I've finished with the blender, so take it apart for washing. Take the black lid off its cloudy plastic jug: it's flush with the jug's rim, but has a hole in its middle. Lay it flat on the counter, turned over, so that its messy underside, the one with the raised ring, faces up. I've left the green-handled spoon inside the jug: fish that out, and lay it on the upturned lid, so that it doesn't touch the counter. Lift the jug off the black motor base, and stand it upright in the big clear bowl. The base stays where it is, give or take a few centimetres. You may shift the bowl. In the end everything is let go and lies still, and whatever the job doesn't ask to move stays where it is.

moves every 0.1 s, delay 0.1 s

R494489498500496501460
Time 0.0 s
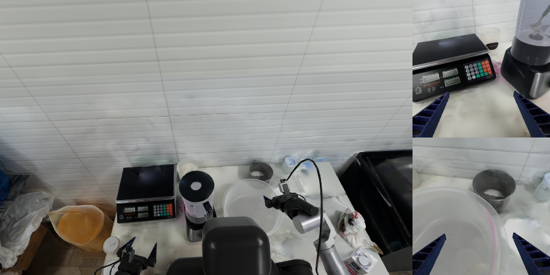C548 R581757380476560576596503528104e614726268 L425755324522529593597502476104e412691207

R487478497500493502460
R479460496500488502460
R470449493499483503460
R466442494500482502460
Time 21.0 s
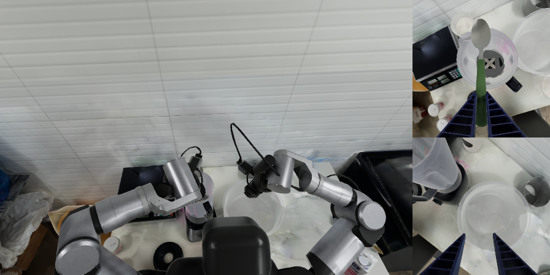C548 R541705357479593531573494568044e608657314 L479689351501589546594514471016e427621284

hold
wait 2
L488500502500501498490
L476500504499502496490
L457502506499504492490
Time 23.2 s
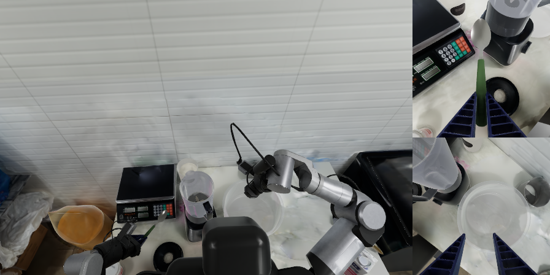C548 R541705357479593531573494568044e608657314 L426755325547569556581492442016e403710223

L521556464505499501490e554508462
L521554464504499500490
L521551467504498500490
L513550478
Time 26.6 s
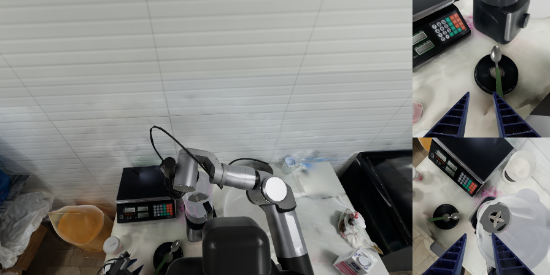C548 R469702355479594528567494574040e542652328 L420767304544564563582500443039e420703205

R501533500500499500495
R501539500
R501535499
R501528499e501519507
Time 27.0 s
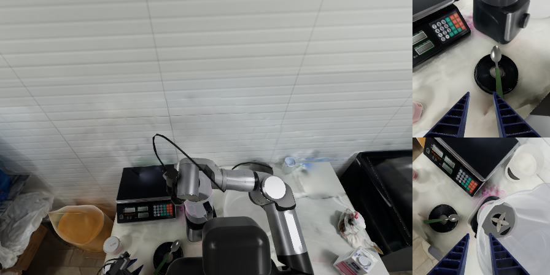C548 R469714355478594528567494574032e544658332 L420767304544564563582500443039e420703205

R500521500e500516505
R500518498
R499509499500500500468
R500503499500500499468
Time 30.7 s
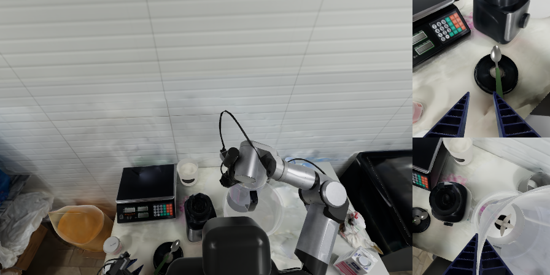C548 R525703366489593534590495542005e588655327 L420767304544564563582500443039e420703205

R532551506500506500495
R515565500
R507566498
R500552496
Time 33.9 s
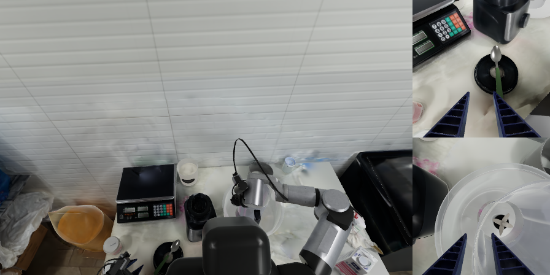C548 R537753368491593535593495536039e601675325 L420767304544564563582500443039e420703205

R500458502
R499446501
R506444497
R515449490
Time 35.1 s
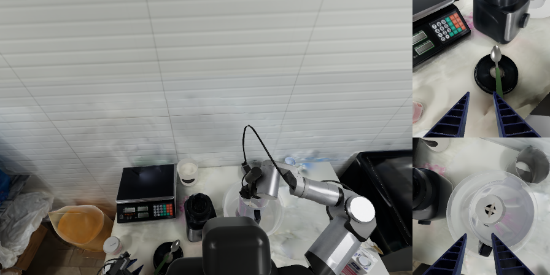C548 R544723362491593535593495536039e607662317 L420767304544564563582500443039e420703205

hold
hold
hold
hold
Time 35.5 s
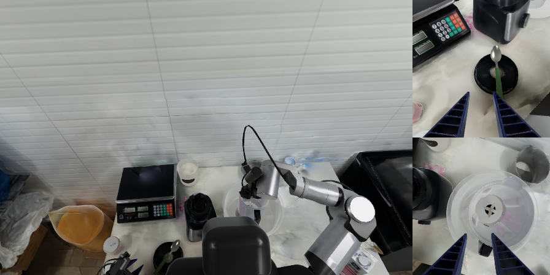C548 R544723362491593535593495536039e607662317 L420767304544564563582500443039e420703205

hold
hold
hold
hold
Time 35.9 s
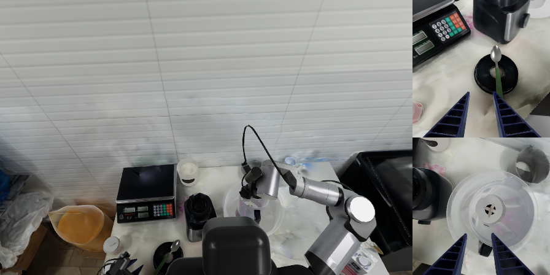C548 R544723362491593535593495536039e607662317 L420767304544564563582500443039e420703205

done
